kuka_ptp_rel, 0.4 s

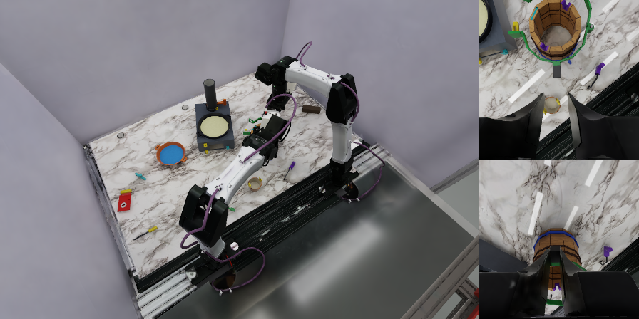R joints 14 111 103 -81 14 78, 357 -221 138, 6 -22 -97, -90 -43 4, 15. L joints -67 89 78 -38 -19 -21, 204 -45 193, 55 -45 -70, -63 -78 0, 37. Camera -183 311 940, 45 -29 -85, -54 -84 0

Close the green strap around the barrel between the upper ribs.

R: PTP_REL {A1 0.28, A2 -0.20, A3 -0.64, A4 0.25, A5 0.48, A6 1.08}
R: GRIP(0.0)
L: PTP_REL {A1 0.00, A2 0.00, A3 0.00, A4 0.00, A5 0.20, A6 0.00}
L: GRIP(37.9)
